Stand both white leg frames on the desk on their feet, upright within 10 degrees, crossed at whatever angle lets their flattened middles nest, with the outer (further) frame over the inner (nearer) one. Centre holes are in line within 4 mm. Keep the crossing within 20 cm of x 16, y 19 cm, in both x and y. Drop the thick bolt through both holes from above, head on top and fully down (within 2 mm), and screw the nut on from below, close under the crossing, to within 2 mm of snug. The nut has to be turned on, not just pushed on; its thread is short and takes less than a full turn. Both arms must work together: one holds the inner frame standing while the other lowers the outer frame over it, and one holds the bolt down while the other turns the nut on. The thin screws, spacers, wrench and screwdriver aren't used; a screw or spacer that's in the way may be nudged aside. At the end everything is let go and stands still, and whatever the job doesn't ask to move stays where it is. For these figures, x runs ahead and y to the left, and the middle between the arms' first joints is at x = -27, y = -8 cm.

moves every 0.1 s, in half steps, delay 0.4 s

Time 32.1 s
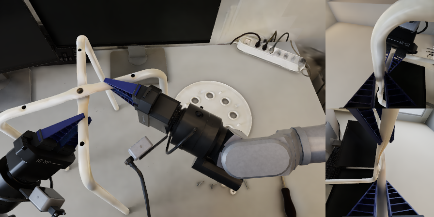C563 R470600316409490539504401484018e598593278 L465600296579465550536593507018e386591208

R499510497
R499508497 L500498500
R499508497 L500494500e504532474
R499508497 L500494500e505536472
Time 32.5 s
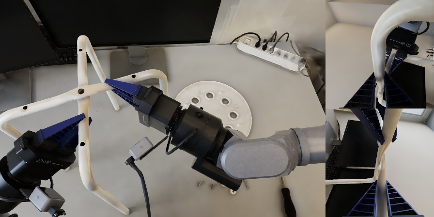C563 R470601316409489540505401484018e598594278 L465600296580465550536593507018e386595206

R499508497 L496494501
R499508497 L498494499
R499506497 L500494500
R499506497 L500494500
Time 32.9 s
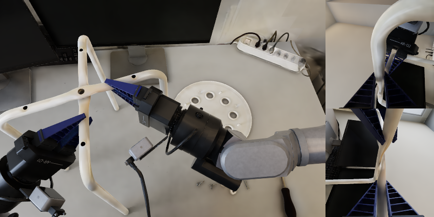C563 R470601316409489540505401484018e598594278 L465600297580466550536593506018e386597204

R499506497 L500494500
R499506497 L501496498
R499506497 L501496498
R499506497
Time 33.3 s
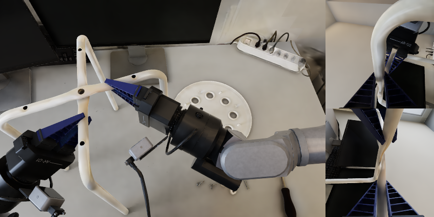C563 R470601316409489540505401484018e598594278 L465600297580466550536593506018e386598203

R499506497
R499506497
R499506497499500497524
R499506497499500497524
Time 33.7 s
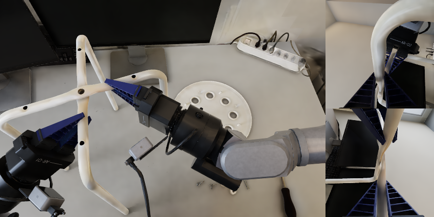C563 R470601316409489540505401484018e598594278 L465600297579466550536593506018e386599203

R501504498500500500519
R502494501
R502498501
R502498501
hold
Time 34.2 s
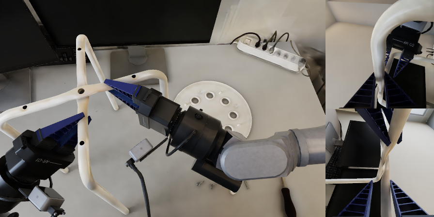C563 R470602315409490539504401484041e598594278 L465600297580466550536593507018e386599203

hold
hold
hold
hold
